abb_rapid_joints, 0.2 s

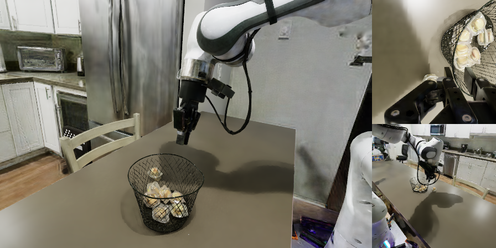R joints 6 -15 -5 -131 18 117 -7, 474 68 155, 2 29 -96, 0 96 29, 23. Camera 227 567 400, 41 -85 -33, -89 -45 6
MoveAbsJ [5.6,-14.6,-5.2,-131.0,17.7,116.9,-6.8], vmax, fine, tool0;
g_MoveTo 23.2;

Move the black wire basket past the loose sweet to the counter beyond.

MoveAbsJ [6.6,-12.6,-4.1,-133.5,18.3,121.0,-5.8], vmax, fine, tool0;
g_MoveTo 64.1;
